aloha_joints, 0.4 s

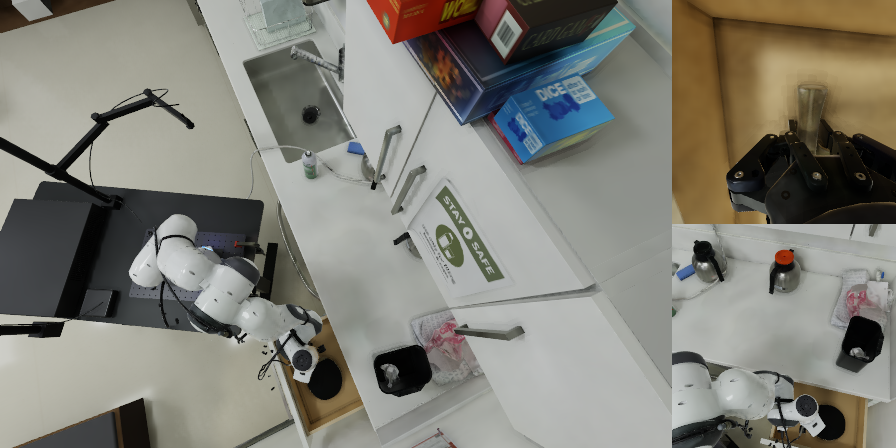R joints -26 54 -7 -110 20 166 9, 479 -339 -152, 2 -3 -100, 85 52 0, 37. Camera 576 -192 1296, -2 31 -95, 100 6 0
[-0.445, 0.936, -0.122, -1.923, 0.346, 2.890, 0.149, 0.42]

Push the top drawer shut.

[-0.427, 0.895, -0.141, -1.950, 0.342, 2.866, 0.159, 0.62]
